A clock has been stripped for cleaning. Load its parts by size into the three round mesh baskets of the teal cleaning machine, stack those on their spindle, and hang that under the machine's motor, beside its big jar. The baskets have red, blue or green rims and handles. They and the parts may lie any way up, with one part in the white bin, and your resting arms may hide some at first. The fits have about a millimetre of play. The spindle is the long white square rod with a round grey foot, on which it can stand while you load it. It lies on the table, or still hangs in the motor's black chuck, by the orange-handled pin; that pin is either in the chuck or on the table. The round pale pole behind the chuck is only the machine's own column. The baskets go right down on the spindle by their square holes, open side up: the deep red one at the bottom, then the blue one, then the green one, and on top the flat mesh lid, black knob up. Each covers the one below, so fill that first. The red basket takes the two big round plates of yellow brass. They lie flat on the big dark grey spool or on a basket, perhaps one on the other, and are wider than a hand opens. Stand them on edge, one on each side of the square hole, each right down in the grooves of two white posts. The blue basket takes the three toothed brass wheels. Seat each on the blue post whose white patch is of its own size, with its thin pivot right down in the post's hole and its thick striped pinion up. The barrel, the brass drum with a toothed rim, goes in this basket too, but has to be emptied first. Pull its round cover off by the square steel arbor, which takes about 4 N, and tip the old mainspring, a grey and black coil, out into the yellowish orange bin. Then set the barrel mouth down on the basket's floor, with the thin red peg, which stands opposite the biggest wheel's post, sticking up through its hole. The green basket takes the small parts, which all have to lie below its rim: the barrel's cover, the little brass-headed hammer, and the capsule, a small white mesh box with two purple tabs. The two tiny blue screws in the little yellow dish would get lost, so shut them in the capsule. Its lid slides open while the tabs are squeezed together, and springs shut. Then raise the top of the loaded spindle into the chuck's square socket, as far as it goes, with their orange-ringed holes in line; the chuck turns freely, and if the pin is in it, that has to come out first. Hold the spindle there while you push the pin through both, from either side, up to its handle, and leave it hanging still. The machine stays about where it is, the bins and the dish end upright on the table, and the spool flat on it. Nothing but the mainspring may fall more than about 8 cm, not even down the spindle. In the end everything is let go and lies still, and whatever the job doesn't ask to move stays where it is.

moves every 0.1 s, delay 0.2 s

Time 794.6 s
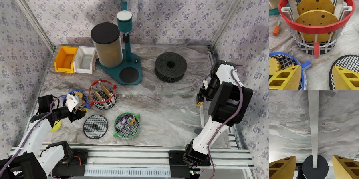C562 R589704333490592461598502480051 L427701332560560553566500425044

R501498503504500499500
R501497504506500498500
R501501501507500498500
R501504499507500498500
R501509499507500498500
R502513500507500498500
R503516500507500498500
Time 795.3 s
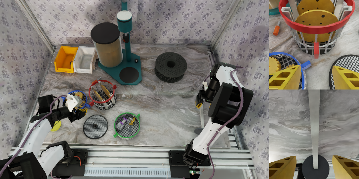C562 R588705330491592462598502480051 L427701332560560552566500425044

R503517500506500498500
R503518500505499498500
R502518499504499499500
R502515500503499499500
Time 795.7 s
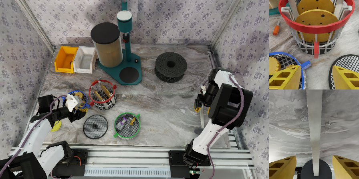C562 R587711327490592461598502479051 L427701332560560552566500425044

R502512501502499500500
R503508504
R503506503
R503506503
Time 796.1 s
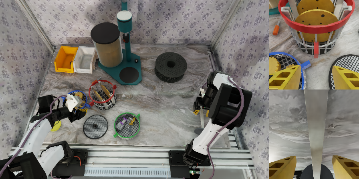C562 R586714326490592461598502479051 L427701332560560552566500425044

R503505502
R503505502
R502505502
R502505502
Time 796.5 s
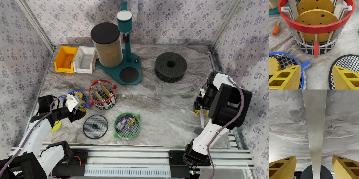C562 R587714326490592462598502479051 L427701332560560552566500425044

R501504501
R501502501
hold
hold
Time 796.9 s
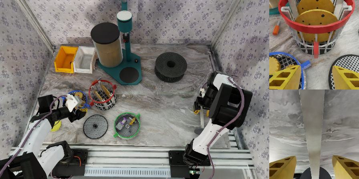C562 R587715327491593463598502480051 L427701332560560552566500425044

hold
hold
hold
hold
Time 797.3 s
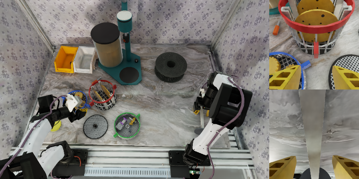C562 R587715326490592463598502480051 L427701332560560552566500425044

R500500500500500500460
R500500500500500499460
R500500500500500500468
R500500500500501500488
R500500500500501500488
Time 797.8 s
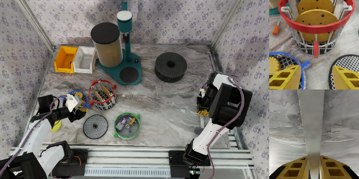C562 R587715326491592463598502480012 L427701332560560552566500425044

R500500500500501500488
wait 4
R499488499
R498476498499502500490
R488466504504504500490
R478457509508507501490
R466451512516507498490
